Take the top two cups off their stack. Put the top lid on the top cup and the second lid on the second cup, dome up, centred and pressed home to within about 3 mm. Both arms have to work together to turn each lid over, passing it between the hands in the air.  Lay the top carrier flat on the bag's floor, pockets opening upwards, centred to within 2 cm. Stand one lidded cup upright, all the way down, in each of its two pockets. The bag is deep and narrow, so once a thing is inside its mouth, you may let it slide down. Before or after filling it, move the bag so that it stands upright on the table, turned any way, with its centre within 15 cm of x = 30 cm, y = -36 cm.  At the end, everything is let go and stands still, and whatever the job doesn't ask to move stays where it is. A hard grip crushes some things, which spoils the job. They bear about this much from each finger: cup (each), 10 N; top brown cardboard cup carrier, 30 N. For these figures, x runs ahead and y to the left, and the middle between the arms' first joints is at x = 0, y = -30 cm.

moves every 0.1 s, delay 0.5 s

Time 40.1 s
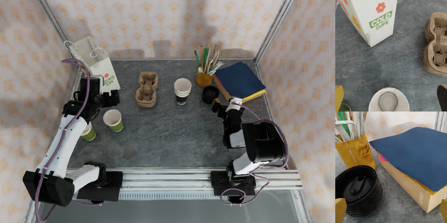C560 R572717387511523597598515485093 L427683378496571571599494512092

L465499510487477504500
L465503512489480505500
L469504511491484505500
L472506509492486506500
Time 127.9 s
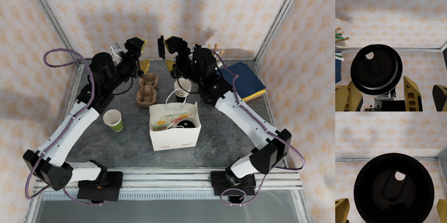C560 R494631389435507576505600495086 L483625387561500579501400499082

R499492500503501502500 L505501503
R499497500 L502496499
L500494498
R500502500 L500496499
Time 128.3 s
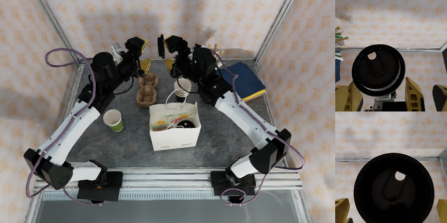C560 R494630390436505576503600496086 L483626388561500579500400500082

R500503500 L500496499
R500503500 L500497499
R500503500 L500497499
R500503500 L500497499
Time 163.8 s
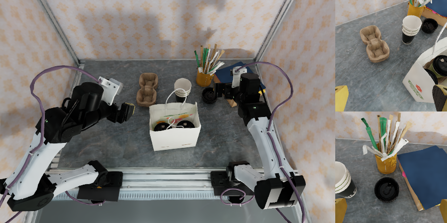C560 R564673382491551586600501510092 L458652349539560569587499451082

hold
hold
hold
hold
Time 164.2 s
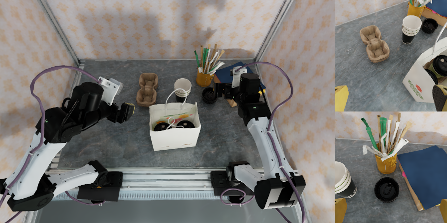C560 R564673382491551586600501510092 L458652349539560569587499451082

done
